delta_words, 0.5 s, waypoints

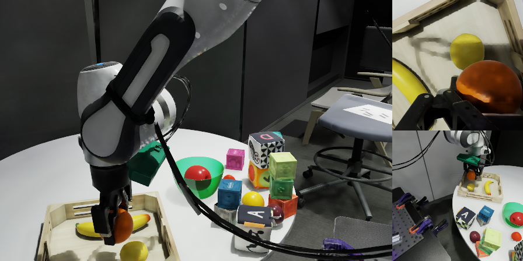R -163 474 671, 1 100 2, -19 2 -98, 68. Camera 570, 0 35 94, 100 0 0

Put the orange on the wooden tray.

R left 53 down 38 tipnear 1 cw 10 tipleft 1 close 40
